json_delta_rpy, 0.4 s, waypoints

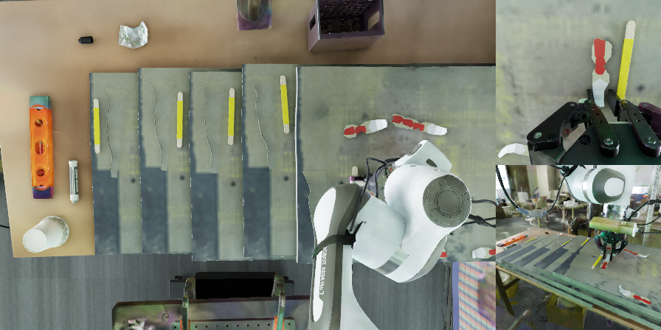R 530 -263 119, -1 0 -100, -3 100 0, 26. Camera 614 9 1046, -6 -1 -100, 2 -100 1

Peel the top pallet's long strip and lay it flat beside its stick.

{"arm": {"position": {"x": -19.5, "y": 31.8, "z": 44.6}, "rotation": {"roll": -0.1, "pitch": -0.3, "yaw": -0.4}, "grip": 0.68}}
